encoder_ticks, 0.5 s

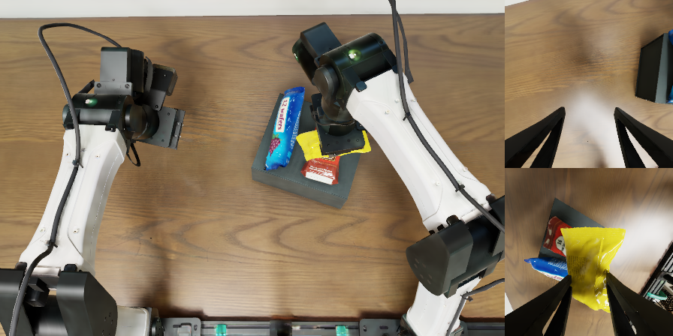R joints 28 112 112 -90 4 108, 331 -91 204, 4 -6 -100, -99 -17 -3, 43. L joints -3 91 78 -53 5 11, 373 219 185, 39 -10 -91, -24 -97 0, 66. Camera 32 31 899, 34 2 -94, 1 -100 -2
2369,3322,3327,1027,2090,3282,43,2013,3080,2933,1439,2110,2174,66

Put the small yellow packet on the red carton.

2313,3392,3388,1017,2085,3293,41,2013,3080,2933,1439,2110,2174,66
